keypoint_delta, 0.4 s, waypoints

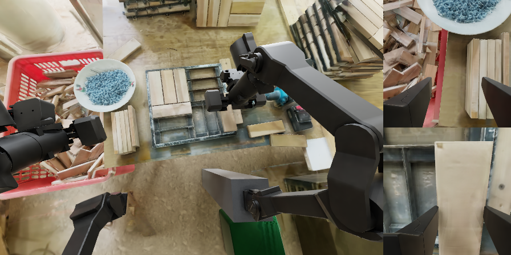R 157 468 184, -8 100 -2, 99 8 15, 40. L -272 393 77, -5 91 41, 97 -6 25, 50. Camera 537, 7 97 23, 100 -7 0

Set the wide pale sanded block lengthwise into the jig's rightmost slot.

R500500500511501502489499498 L482493495496513477487504475
